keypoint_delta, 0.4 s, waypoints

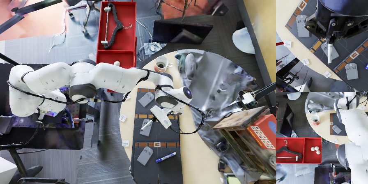R 101 1113 101, -42 85 -30, 64 5 -77, 18. Camera 1197, 0 97 24, 100 0 0

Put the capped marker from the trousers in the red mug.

R503409608529515567513525606
